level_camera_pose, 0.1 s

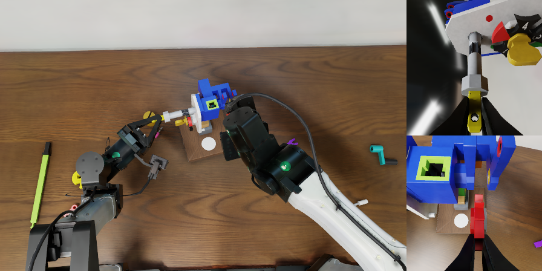R 77 678 294, -18 71 68, 97 0 26, 7. L -109 684 317, 71 -11 70, -8 97 24, 11. Camera 932, 0 93 38, 100 0 0
R519670324482571568597500526007 L473671329571489570492597524011

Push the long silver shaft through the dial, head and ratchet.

R519668325484571569597500523000 L473671329571489570492597524000
